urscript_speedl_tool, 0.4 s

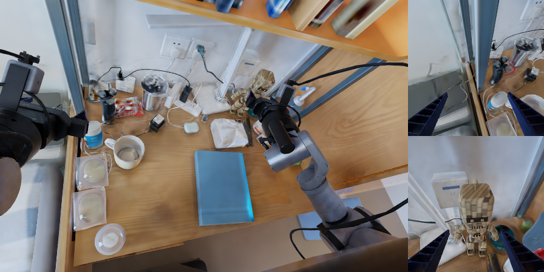R 411 501 476, 6 32 95, 100 1 -7, 86. L -166 481 273, 7 58 81, 100 0 -9, 103. Camera 696, 32 83 45, 93 -36 0

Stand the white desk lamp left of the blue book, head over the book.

speedl(in_tool([0.003, 0.004, 0.058, 0.04, 0.00, -0.02]), a=5) # right
rq_move(54) # right
speedl(in_tool([0.000, 0.000, 0.000, 0.00, 0.00, 0.00]), a=5) # left
rq_move(0) # left
